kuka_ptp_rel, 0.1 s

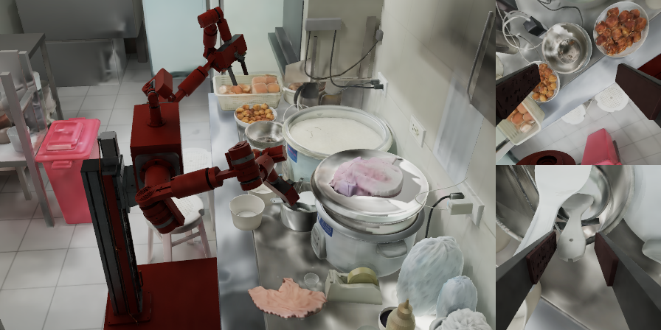R joints 23 77 -23 -89 91 53 50, 471 -156 135, 43 23 -87, 47 -88 0, 41. L joints -33 59 -41 -85 -105 139 -24, 357 425 399, 28 0 -96, -64 -74 -19, 81. Camera 116 -1551 1293, 11 82 -56, 99 -14 0

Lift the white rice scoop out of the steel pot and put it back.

R: PTP_REL {A1 -0.01, A2 0.02, A3 -0.07, A4 -0.15, A5 -0.13, A6 -0.08, A7 0.20}
R: GRIP(41.8)
L: GRIP(80.5)
